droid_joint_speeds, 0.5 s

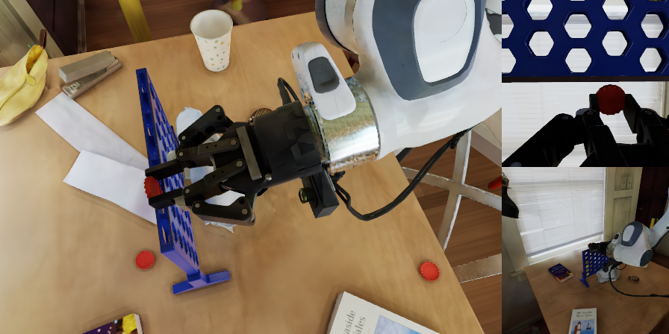R joints -38 19 40 -129 -142 126 148, 695 -82 270, 86 -47 -20, 48 88 0, 31. Camera 714 81 587, -30 -32 -90, -73 68 -1

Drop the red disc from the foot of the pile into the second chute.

[-0.05, 0.02, 0.06, -0.02, -0.01, -0.03, -0.01, 1.00]
